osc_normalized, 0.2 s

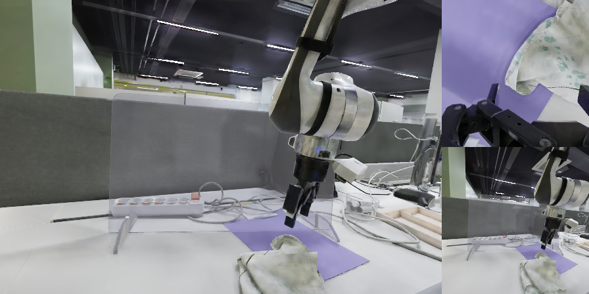R 432 -47 106, 11 5 -99, -43 90 0, 88. Camera 43 345 341, 91 -41 -12, -40 -91 6

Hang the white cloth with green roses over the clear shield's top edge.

[0.003, 0.000, -0.001, 0.000, 0.000, 0.000, -1.00]
